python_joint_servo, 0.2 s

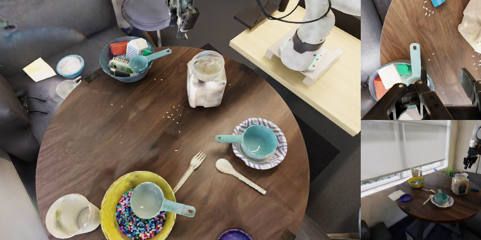R joints 6 -5 -23 -110 -3 116 1, 557 -183 186, 19 -5 -98, 28 96 0, 47. Camera 886 207 626, -30 -35 -89, -74 67 -1
arm.servo_j([0.106, -0.085, -0.406, -1.923, -0.053, 2.025, 0.022])
arm.gripper.move(0.047)

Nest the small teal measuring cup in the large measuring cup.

arm.servo_j([0.082, -0.064, -0.436, -1.990, -0.053, 2.145, -0.065])
arm.gripper.move(0.046)
